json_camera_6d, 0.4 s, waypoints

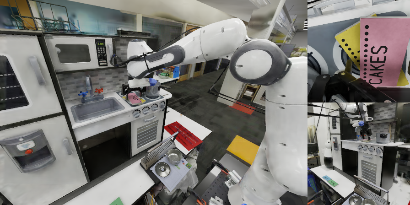R -129 -29 794, -15 76 63, -90 16 -41, 87. Camera 907, 6 -87 -48
{"arm": {"position": [-0.129, -0.029, 0.794], "rotation": [0.416, 0.628, -0.658, -0.896, 0.163, -0.412], "gripper": 0.087}}

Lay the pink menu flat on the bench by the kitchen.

{"arm": {"position": [-0.129, -0.029, 0.794], "rotation": [0.418, 0.626, -0.658, -0.896, 0.165, -0.412], "gripper": 0.048}}
